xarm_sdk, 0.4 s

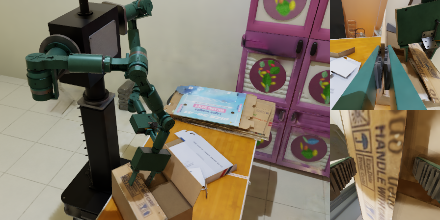R 347 -350 163, -31 -35 -88, 57 67 -47, 80. L 352 -153 228, 69 -67 -28, -60 -74 30, 4. Camera 789 -1239 1211, -29 77 -56, 94 35 0
right.set_servo_cartesian([346.8, -349.9, 162.9, -152.1, -0.4, 139.3])
right.set_gripper_position(847)
left.set_servo_cartesian([351.6, -152.7, 227.7, 132.9, -66.0, 5.4])
left.set_gripper_position(39)

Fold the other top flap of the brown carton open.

right.set_servo_cartesian([325.1, -372.8, 192.5, -152.0, -0.3, 139.0])
right.set_gripper_position(850)
left.set_servo_cartesian([351.1, -152.1, 226.8, 132.7, -65.9, 5.5])
left.set_gripper_position(0)
